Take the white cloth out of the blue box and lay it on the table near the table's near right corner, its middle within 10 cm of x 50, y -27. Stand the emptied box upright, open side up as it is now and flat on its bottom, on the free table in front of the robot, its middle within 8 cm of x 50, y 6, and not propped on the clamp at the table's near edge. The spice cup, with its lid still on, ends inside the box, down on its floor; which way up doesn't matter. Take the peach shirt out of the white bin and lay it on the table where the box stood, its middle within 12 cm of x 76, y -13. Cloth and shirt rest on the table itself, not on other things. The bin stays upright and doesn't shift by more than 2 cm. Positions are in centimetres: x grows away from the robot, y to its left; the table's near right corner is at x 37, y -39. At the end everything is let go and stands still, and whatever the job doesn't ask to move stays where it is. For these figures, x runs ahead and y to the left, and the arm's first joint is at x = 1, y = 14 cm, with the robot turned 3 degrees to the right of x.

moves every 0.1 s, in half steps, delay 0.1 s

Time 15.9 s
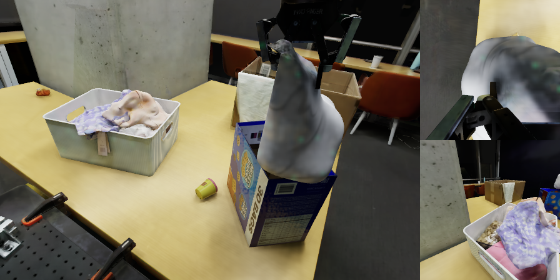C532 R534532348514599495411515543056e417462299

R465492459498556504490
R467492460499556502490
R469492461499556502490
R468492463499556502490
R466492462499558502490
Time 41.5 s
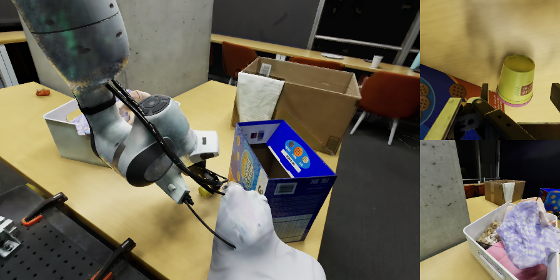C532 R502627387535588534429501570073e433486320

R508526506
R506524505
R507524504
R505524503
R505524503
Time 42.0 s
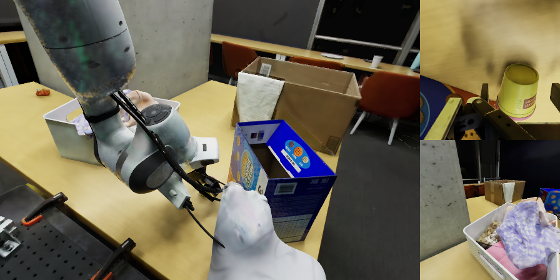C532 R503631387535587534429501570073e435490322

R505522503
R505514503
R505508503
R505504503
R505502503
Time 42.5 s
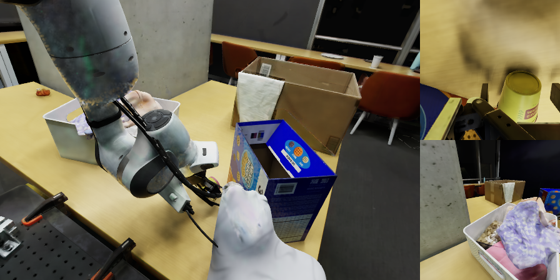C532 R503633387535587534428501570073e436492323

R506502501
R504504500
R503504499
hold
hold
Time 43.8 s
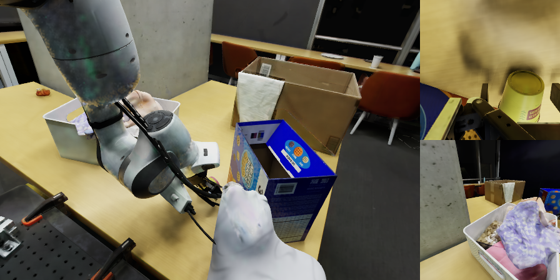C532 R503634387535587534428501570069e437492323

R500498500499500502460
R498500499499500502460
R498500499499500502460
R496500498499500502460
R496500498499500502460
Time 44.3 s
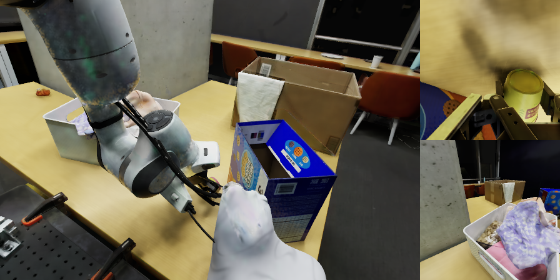C532 R504633388535587534428501570044e437492323

R496500498499500502460
hold
hold
hold
hold
hold
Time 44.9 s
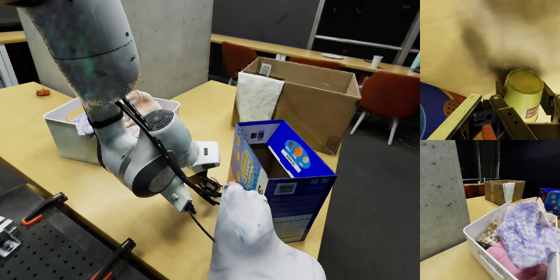C532 R504633387535587534428501570044e436492323

hold
hold
hold
R495470497
R490438497
R484392496
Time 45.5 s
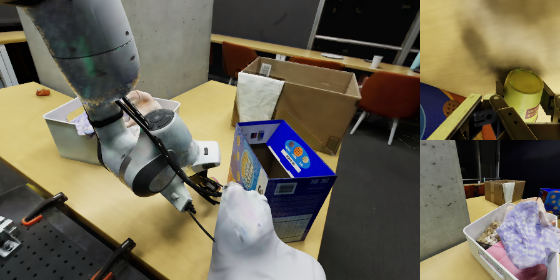C532 R503632388534588534428501570044e435489322

R480350494
R478332491498512504490
R476326485494524511490
R476332485492536516490
R477338488492544520490
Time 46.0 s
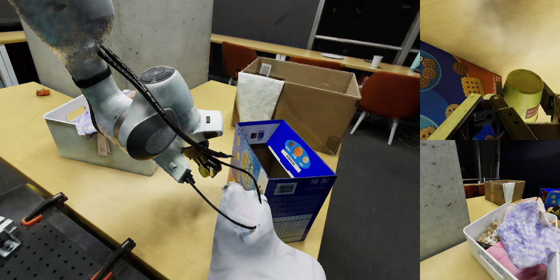C532 R502607387532591528433501574044e424474314

R480346492492550520490
R487350495493552521490
R496354498492554520490
R505354503492554520490
R518364500491554518490
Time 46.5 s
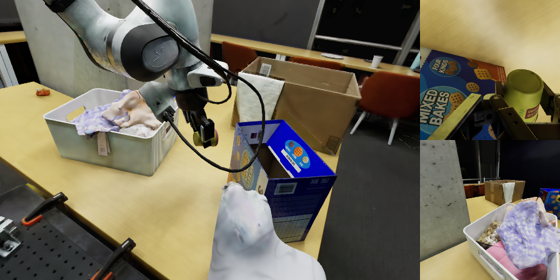C532 R496581385521597512457498590044e409462307

R529372501489554517490
R557400494491542513490
R583426492492532511490
R594450493495524509490
R608480491497516505490
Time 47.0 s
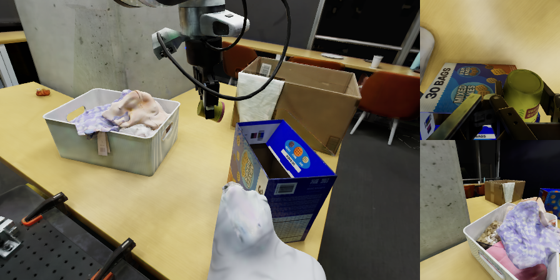C532 R501561381510600502479500598044e409461304

R618500494498510504490
R624510493498504504490
R606512499
R606510499497502501490
R605506499497502501490
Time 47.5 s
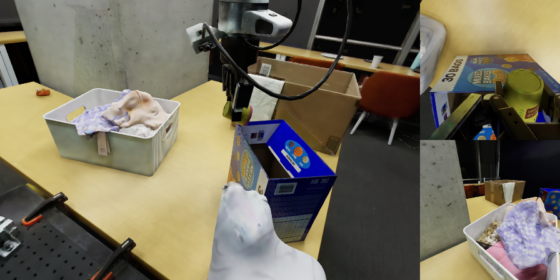C532 R516561376504600501482500598044e417467309

R605504499497502501490
R602504499
R584504503499502497490
R573506507
R563504508499502497490
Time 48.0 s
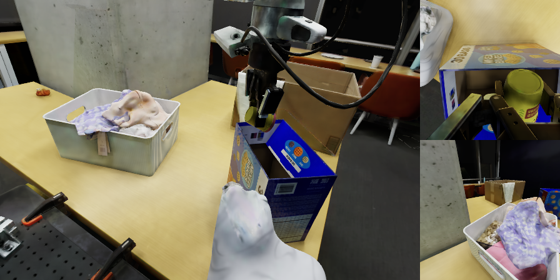C532 R528562373500600500482500598044e426473312

R559504508
R556502509
R554504508499502497490
R550504508
R550504508
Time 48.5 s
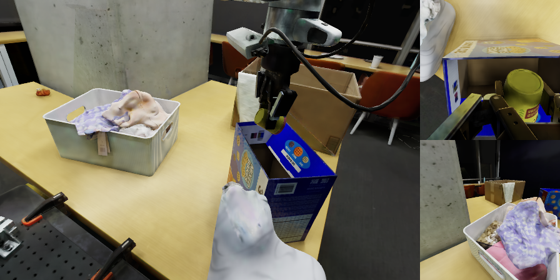C532 R533562372498600499482500598044e430477313

R549506510
R544506512
R536506512
R531504514
R527504512
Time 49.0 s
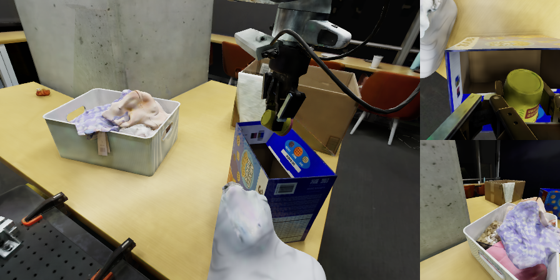C532 R536562371498600499482500598044e433480314

R525502513
R526502511
R522504509
R519504508
R513504505
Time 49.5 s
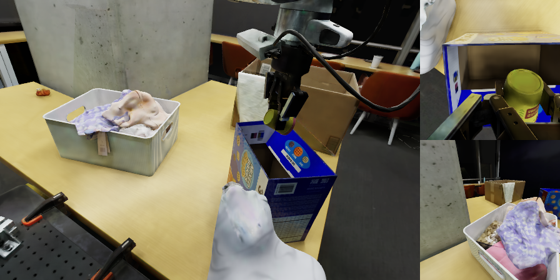C532 R537562372499600499482500598044e433481315

R508502502
R504500500
hold
hold
hold
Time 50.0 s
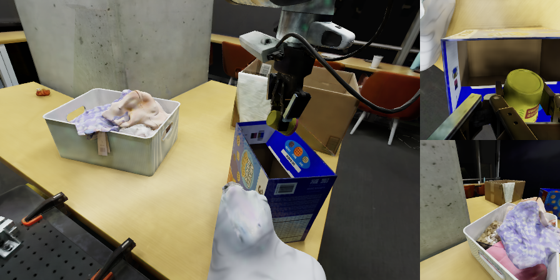C532 R539563373500600499483501598044e434483315

R496498500
R496498500
R496498500
R496500500
R496500498
R496500498
R496500498
R496500498
R496500498
R496500498
R496500498
R496500498
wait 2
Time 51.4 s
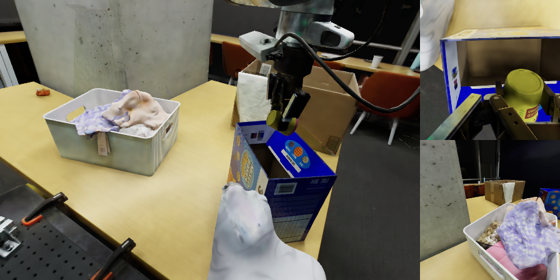C532 R539563373500600499483501599044e434482316

hold
hold
hold
hold
hold
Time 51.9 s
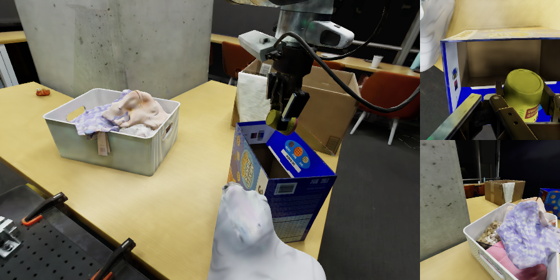C532 R539562373500600499483501599044e434482316

hold
R496526498499498502490
R495554497
R492580498500496504490
R492598498498496508490
R495602502499496511490
R500606504500496513490
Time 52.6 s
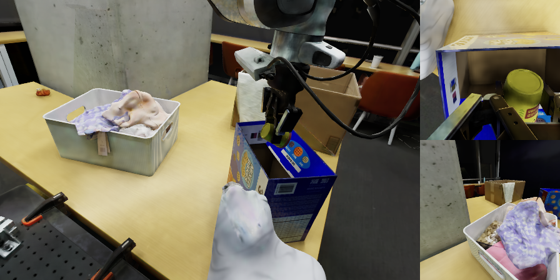C532 R536574371497600498484502599044e435484317

R505606507501496512490
R508604506501494512490
R512604507501494512490
R513602509502494513490
R517602511502496513490
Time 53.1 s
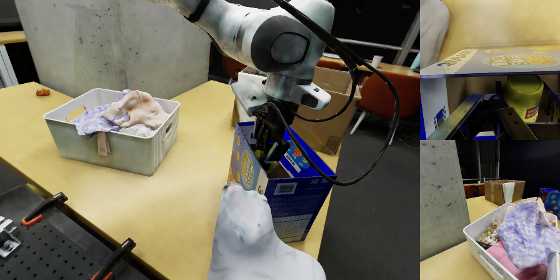C532 R534591370490599496484503599044e438490319

R520602513502496513490
R520596513503496511490
R520586513503494508490
R519572512503494506490
R518550514504494505490
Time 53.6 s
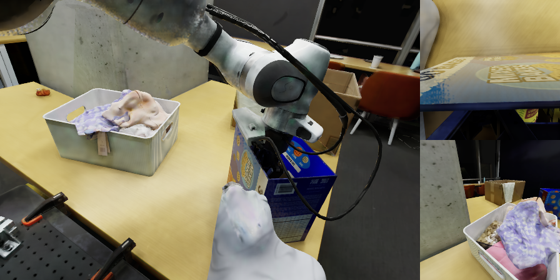C532 R533609370484599494484503599044e444501321

R518542514504496505490
R518536514504496505490
R517534511504496505490
R515534510504496505490
R513532509504496505490
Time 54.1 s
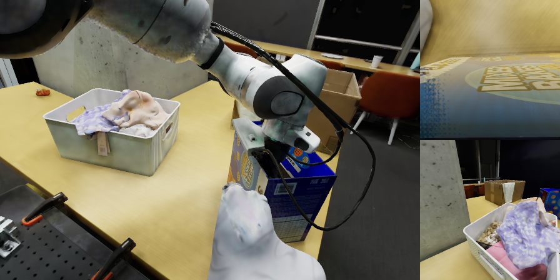C532 R534615371483598494484503599044e446506322

R513530509506496505490
R511530508506496505490
R511528508504496505490
R511522508504496505490
R511518508504496505490
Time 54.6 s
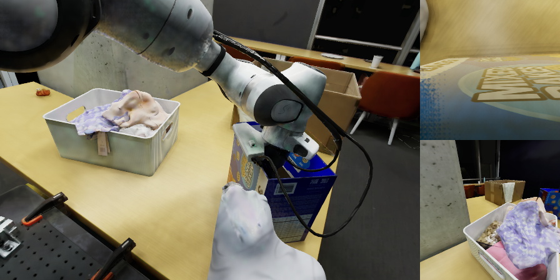C532 R534618371483598494484503599044e447508322

R511514508505496503490
R510510507505496503490
R510510507504496505490
R510510507504496505490
R511508506504496505490
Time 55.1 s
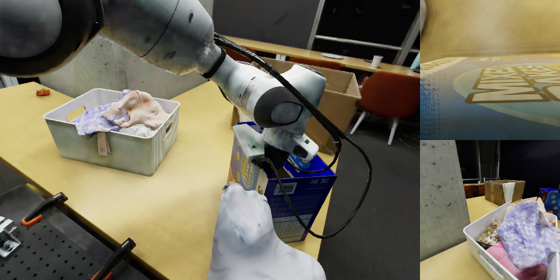C532 R535619371482598495483502599044e448510322

R509504505
R506498505
R502494505
R500496504
hold
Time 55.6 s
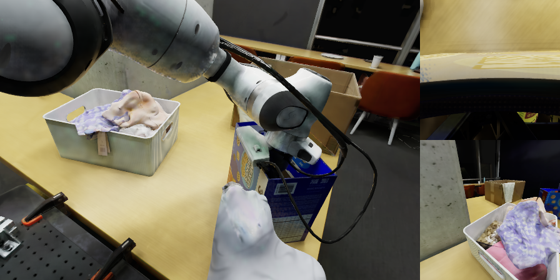C532 R536620372481598496482500598044e449513321

hold
R497500496
R497500496
R497498496
R497500496
R497500496
R497500496
R497500496
R497500496
R497500496
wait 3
R498498499499500497514
R498498499499500497509
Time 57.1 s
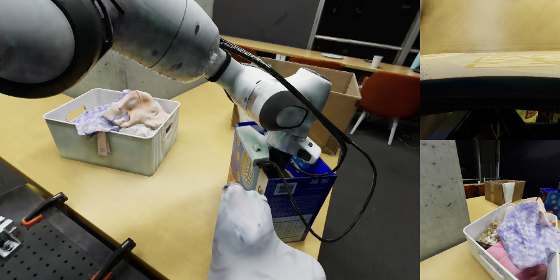C532 R536620372480598496482500598044e449513321

R498498499499500497509
hold
hold
hold
hold
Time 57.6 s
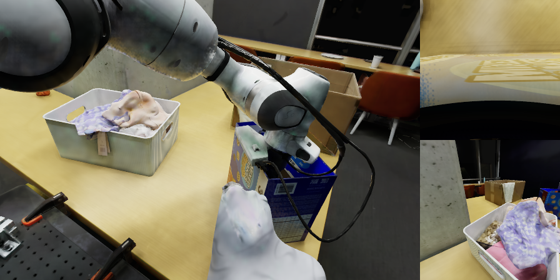C532 R535620372481598496482501598053e449512321

hold
hold
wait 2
R504472500501500498500
R506442501501500494500
R507398499501500489500
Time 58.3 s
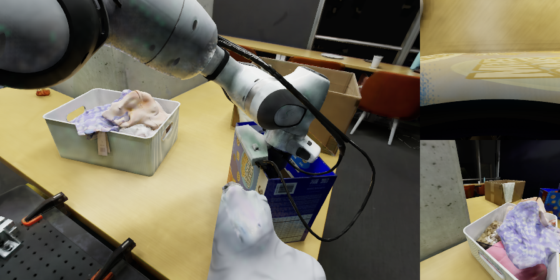C532 R536618372482598496482500598053e447509321

R504364500501500485500
R501344498501500485500
R497338496502502483500
R496340495502502483500
R495346493501504485500
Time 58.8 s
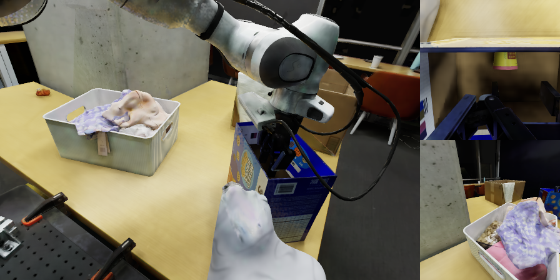C532 R539593373492600498481500598053e442496319

R507374461500504487500
R519400429500504491500
R525442405498502495494
R527472401498500499494
R525492414
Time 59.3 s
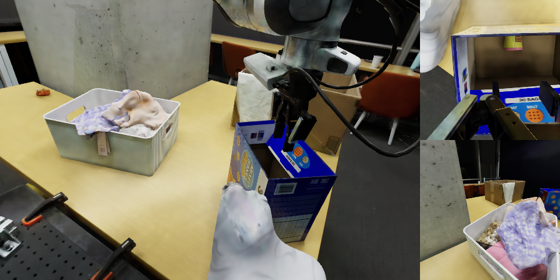C532 R543571362501600499483501599046e436483313

R521498434
R515500458
R513498471
R512496477
R514494478
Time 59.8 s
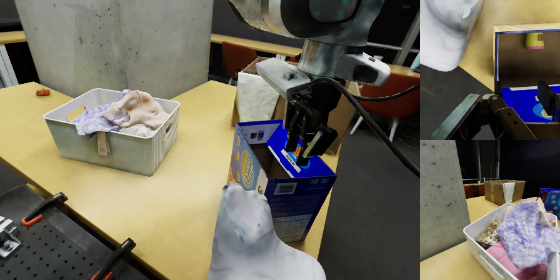C532 R546571352500600499484501599046e437481309

R514492478
R515492481
R514494482
R514494482
R512496481
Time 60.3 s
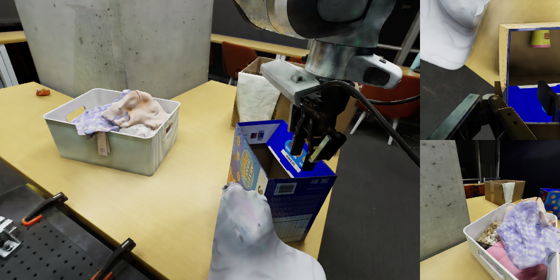C532 R547570348500600499484501599046e437480308

R511496488
R508496493
R507496499
R506496501
R506496501
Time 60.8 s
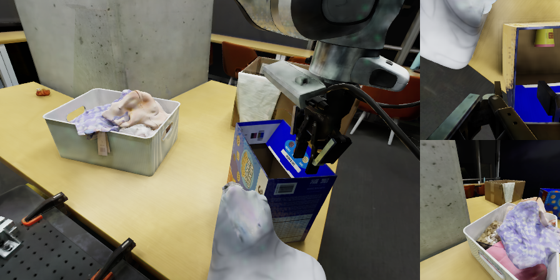C532 R548570346500600499484501599046e437480308

R506496501
R506496501
R506496501
R504498502
R503498504
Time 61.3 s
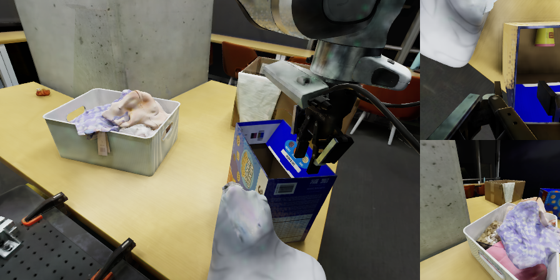C532 R548570346500600499482501598046e437480308

R503498504
R503498504
hold
hold
hold
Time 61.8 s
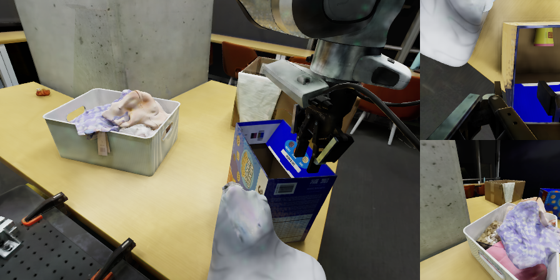C532 R549569347500600499482501598046e437480307

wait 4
R502526501
R504548502
R504566502
R505572503
R504566502
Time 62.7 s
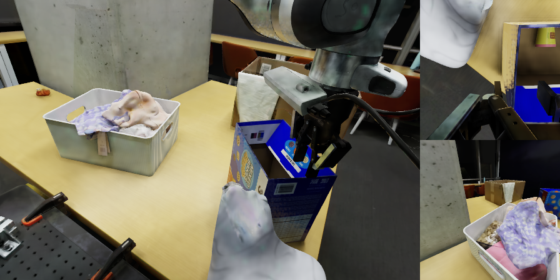C532 R549575347500600498481502598046e439482308

R502546501
R499536502
R497528501
R497528501
R497528501
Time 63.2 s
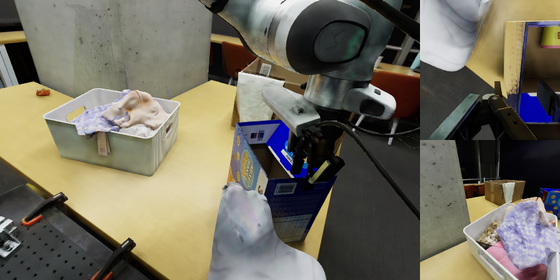C532 R550582347500600498481502598046e440484309

R497526501
R496526503
R496526503
R496526503
R496520503504500500460
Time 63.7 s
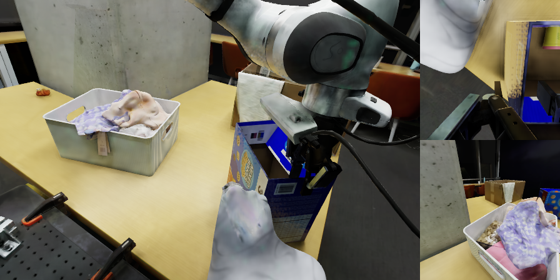C532 R550585347500600497481503598046e441485310

R497516501504500500460
R497510501504500500460
R496508503504500500468
R496508503504500500478
R496508503504500500489
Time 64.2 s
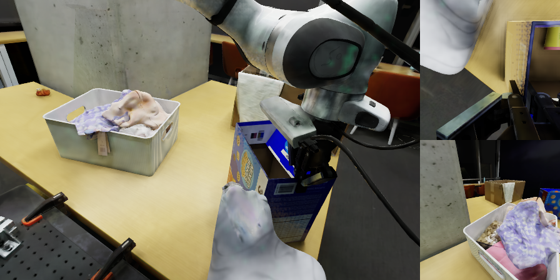C532 R550586347500600498481502598005e441486310

R495508502504500500495
R495508502503500499495
R495508502503500499495
R495508502
R495508502
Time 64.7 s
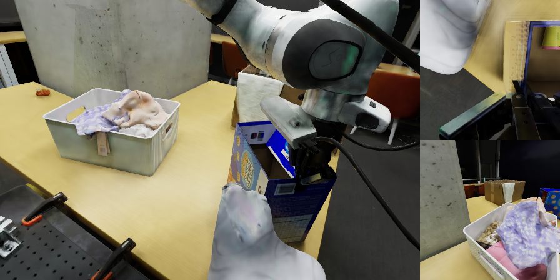C532 R550586347500600499481501598005e441485309

R495508502
R495508502
R495508502
R495508502
R495508502
R495508502
R495508502
R495508502
R495508502
R495508502
R494480503506500501495
R491454504512500502495
R464450517511506501495
R436448527509512500495
R411454537506518501495
R393464545504522500495
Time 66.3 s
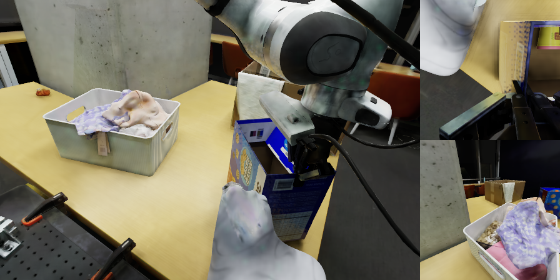C532 R546583349500600503484497599005e438481308

R386470544502524501495
R385474539502524501495
R416476519500520500495
R418476509499520497495
R418476505499522497495
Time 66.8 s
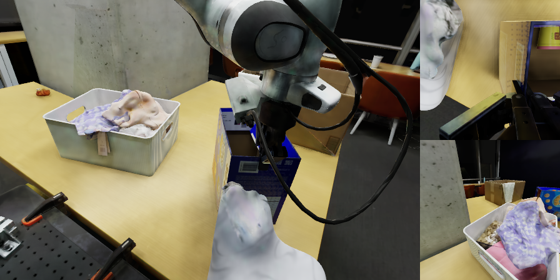C532 R529582358498600505494495600005e428473308

R409476506497526496495
R426474504497520496495
R420472501497520496495
R416472497499522497495
R407474496500526496495
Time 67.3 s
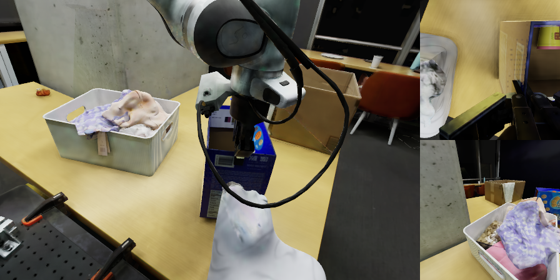C532 R515583362498600504505496600005e420467306

R429474494500522496495
R424472490500522496495
R419472487499524497495
R409472484499526497495
R429472485500522496495
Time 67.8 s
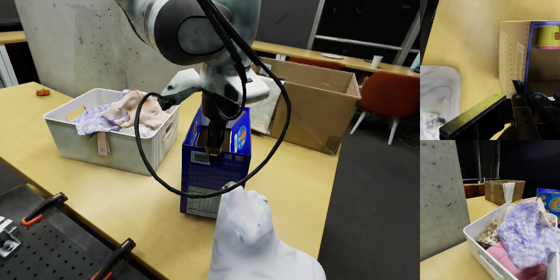C532 R502583362499600504515496599005e413462302

R426472482500522496495
R423472475500524496495
R412474470500528496495
R432472475500522496495
R429472472503522495495
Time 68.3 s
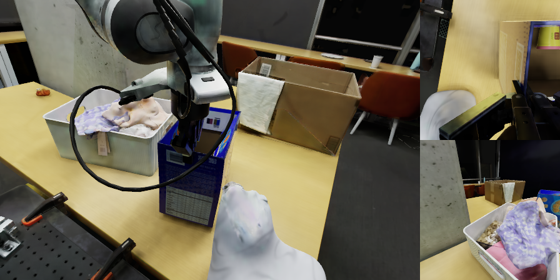C532 R486583359499600502528498596005e405457295

R426470468503524495495
R434472470503522495495
R426472464503522495495
R422472459503524495495
R437472465503522495495
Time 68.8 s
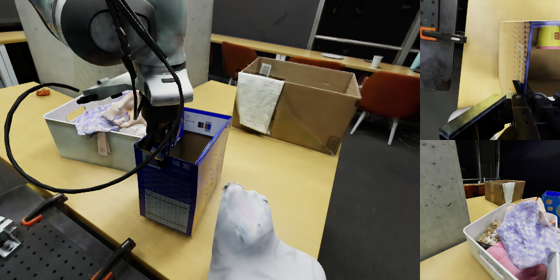C532 R474582354500600502538498592005e398454286

R439474466505522496495
R447474468505522496495
R451476468503522495495
R464476474503518495495
R480486483504512493495
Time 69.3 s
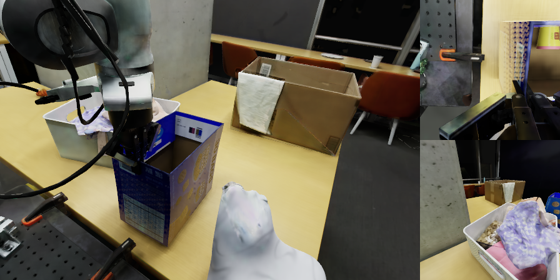C532 R462583348499600502547499588005e391452278

R493494487504510493495
R500500491503508495495
R504502493500508496495
R506498497500506496495
R509498500499506497495
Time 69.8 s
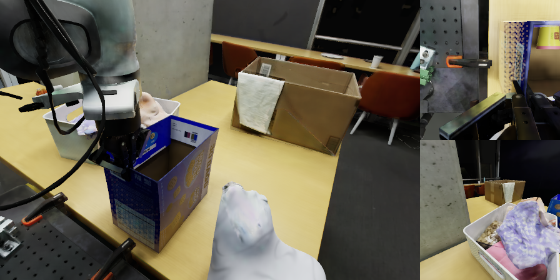C532 R459585346500600502549498587005e390452276

R512502499496506498495
R512506499493506501495
R513506500493506501495
R513504500493506501495
R514500503494506499495
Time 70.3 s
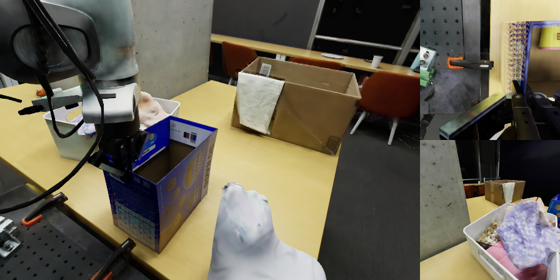C532 R459586346499600502548499587005e390452276

R514500503494506499495
R515500501494506499495
R515500501494506499495
R513500500496506500495
R512500499
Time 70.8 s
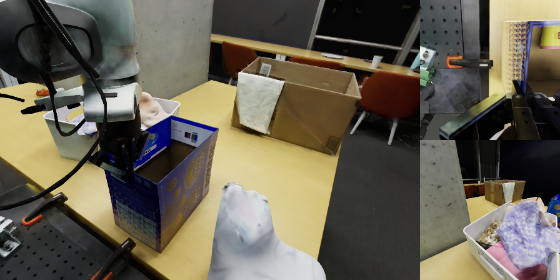C532 R460586346500600500550500587005e391452277

R508500497
R505498496
R500498496
R498498495
R498498495
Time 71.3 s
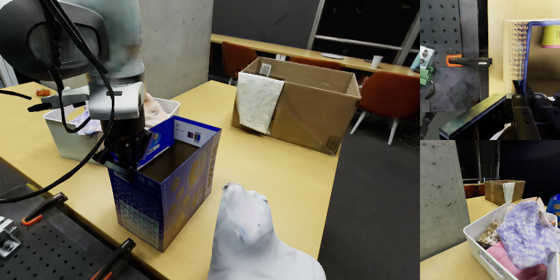C532 R461586347500600499551501586005e391452279

R498498495
R498498495500500500523
R498498495500500500523
R498498495500500500522
R496498498500500500517
R495498502500498500508
